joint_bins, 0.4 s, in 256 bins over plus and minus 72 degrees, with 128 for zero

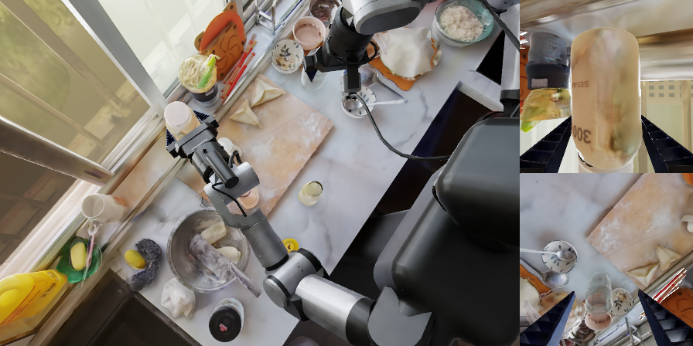R joints -116 -75 97 -98 66 -79 1, 395 -227 267, -3 6 -100, 71 70 2, 88. L joints -46 15 -10 -74 16 39 -97, 669 84 185, 85 -27 -45, 29 96 -2, 86. Camera 296 225 1039, 12 -17 -98, -81 -58 0

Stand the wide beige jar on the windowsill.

128 128 128 128 128 128 128 218 125 129 140 145 111 120 116 111
